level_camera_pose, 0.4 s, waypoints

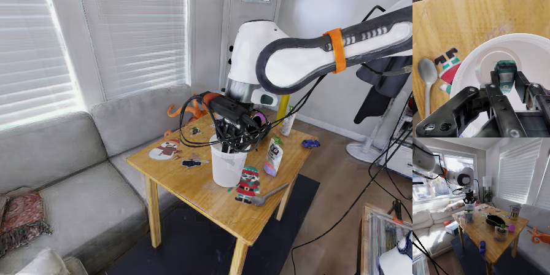R 72 368 492, -13 99 -11, -64 0 77, 26. Camera 468, 1 53 84, 100 -2 0
R518592373487599489436500577026

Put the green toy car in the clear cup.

R517593373488599489434500576000
